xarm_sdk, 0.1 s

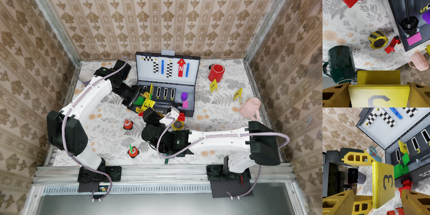R 213 41 229, 94 23 -26, -6 -62 -78, 48. L 273 88 198, -6 -62 -78, 81 -49 33, 55. Camera -159 8 901, 51 0 -86, -1 -100 -1
right.set_servo_cartesian([213.4, 41.2, 229.5, -108.6, -34.6, -65.2])
right.set_gripper_position(440)
left.set_servo_cartesian([272.8, 88.2, 197.8, 157.1, 32.0, 46.4])
left.set_gripper_position(505)

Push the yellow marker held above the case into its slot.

right.set_servo_cartesian([225.1, 55.6, 222.1, -108.8, -34.0, -63.0])
right.set_gripper_position(446)
left.set_gripper_position(407)
